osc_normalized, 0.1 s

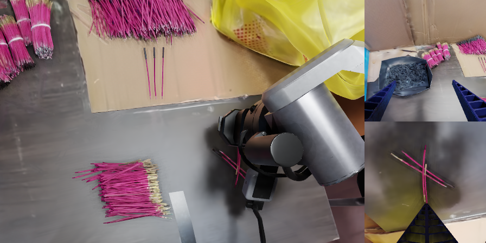R 270 -103 13, 6 -4 -100, 47 88 -1, 1. L 352 328 237, 81 -20 -56, -26 -97 -3, 103. Camera 226 141 715, 13 -21 -97, -37 -92 15

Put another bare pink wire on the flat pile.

[-0.002, -0.001, 0.028, 0.000, 0.000, 0.000, 1.00, 0.000, 0.000, 0.000, 0.000, 0.000, 0.000, -1.00]
